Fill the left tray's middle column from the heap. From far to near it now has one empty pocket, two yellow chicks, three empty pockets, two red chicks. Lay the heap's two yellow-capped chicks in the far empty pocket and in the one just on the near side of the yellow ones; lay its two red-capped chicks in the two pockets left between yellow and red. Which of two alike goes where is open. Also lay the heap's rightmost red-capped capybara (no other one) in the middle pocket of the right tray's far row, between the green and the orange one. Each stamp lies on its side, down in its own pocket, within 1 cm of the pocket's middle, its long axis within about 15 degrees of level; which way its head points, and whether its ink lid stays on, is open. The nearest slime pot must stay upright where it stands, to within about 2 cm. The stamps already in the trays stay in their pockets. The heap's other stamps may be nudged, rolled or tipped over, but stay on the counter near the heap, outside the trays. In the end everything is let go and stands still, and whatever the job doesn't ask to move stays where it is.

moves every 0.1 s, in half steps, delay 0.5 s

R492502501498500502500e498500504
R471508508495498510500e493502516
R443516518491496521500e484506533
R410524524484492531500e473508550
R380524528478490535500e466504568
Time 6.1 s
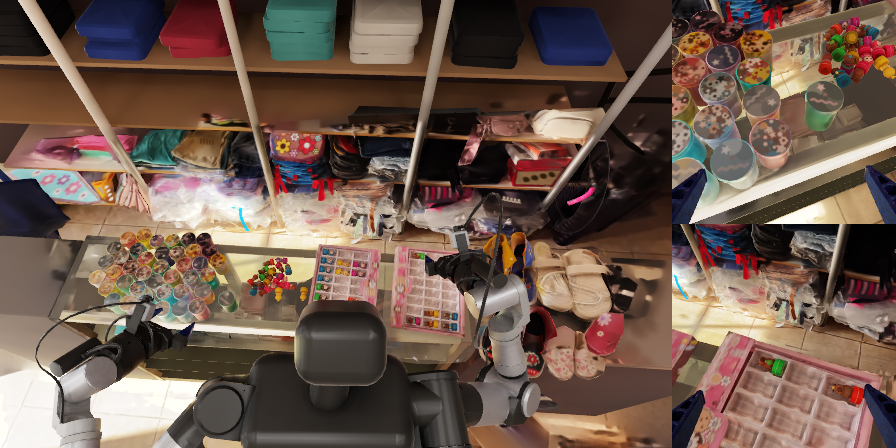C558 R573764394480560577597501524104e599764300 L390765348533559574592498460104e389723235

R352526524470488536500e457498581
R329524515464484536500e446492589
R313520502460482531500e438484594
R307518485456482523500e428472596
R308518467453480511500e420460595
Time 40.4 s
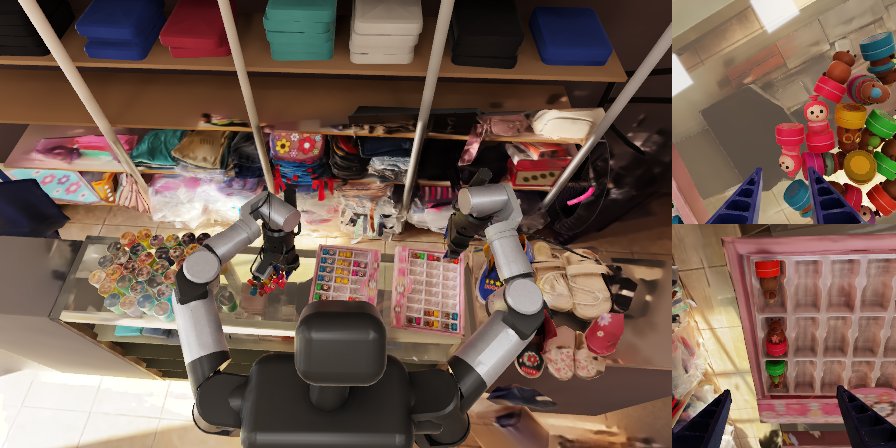C558 R579778404492599507483506402069e594715335 L454795387493596474414507550031e419715352

L496518494e496496500
L496514496
L498512498
L498510498
L498506498500498500481
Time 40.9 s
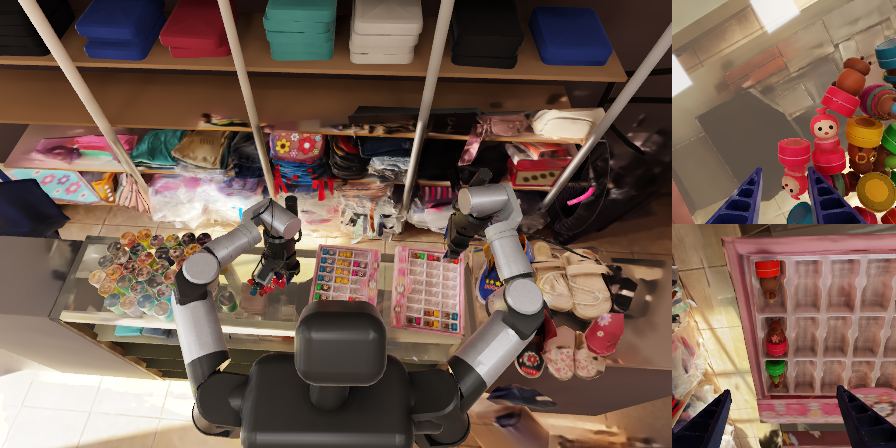C558 R579778404492599507483506402069e594715335 L454801385493596474414507550031e418717352

L500502498500498500481
L498500500500500500489
L498500500500500500492
L498500500500500500492
L500502500500500500492
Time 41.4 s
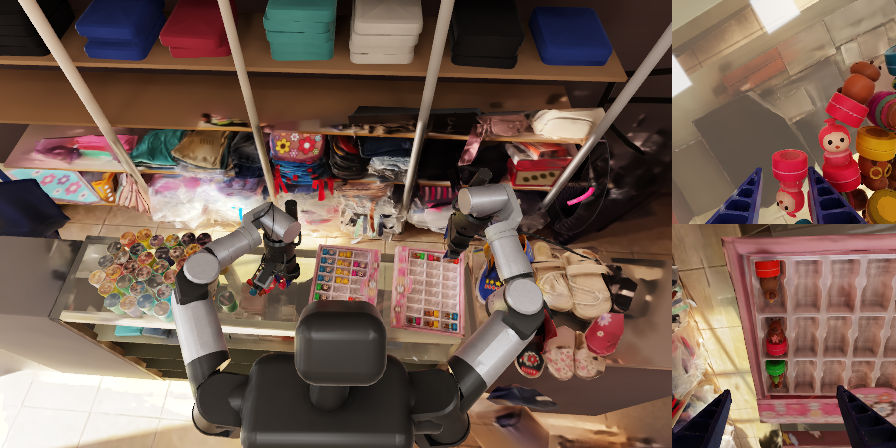C558 R579778404492599507483506402069e594715335 L453803385493596474414507550024e418717352

L500490500
L500476500
L500462500
L502456502
L520448503502516500490
L538442502504532500490
L532464504504522500490
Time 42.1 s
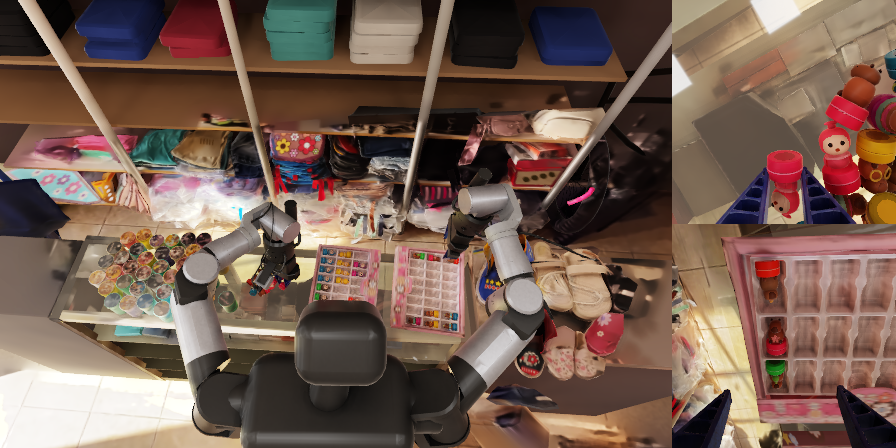C558 R579778404492599507483506402069e594715335 L453802385492596474413507550022e418716351

L510488503502506500490
hold
hold
L510500501502510500490e506502502
L534502500504532500490e528506508
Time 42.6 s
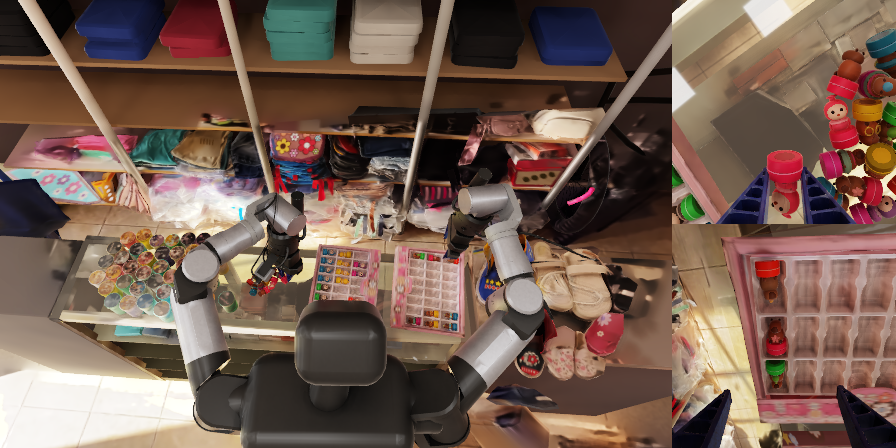C558 R579778404492599507483506402069e594715335 L458790385489597477421506561022e420711352

L572506497506560502490e555512512
L601506495508578503490e577518513
L619502490508588503490e588520510
L623500484508590503490e588522504
L618498478508582501490e580520497
L596496478506564500490e563516494
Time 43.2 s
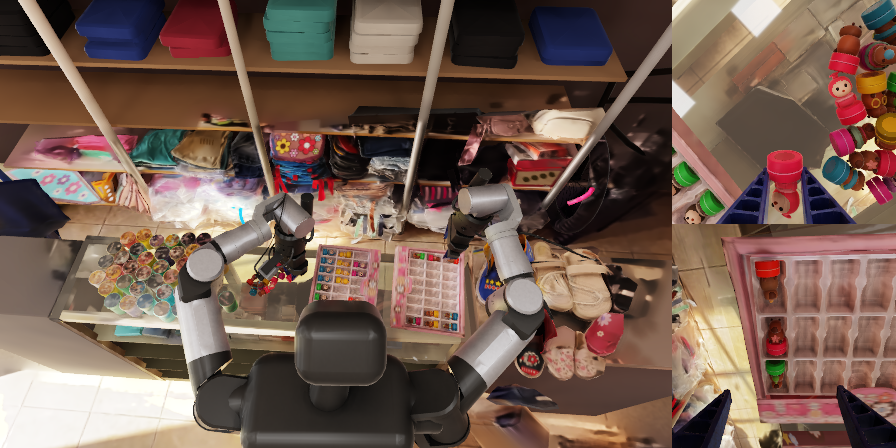C558 R579778404492599507483506402069e594715335 L464791385483597483437502578022e427712353

L561496484504538500490e542508495
L526498494502514500490e518502497
L506498500
hold
hold
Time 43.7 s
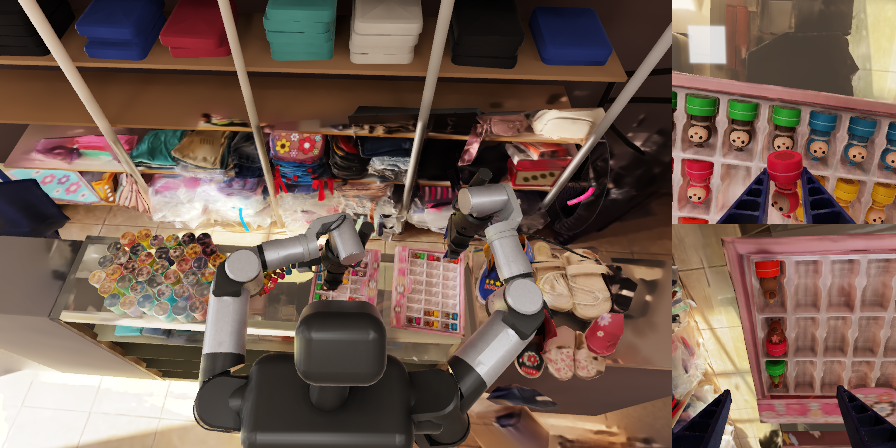C558 R579778404492599507483506402069e594715335 L493792382476597506507495600022e445717354

hold
L502510500
L502522500
L500530500
L498528500e502496500
L498526500e502490500
L496514504
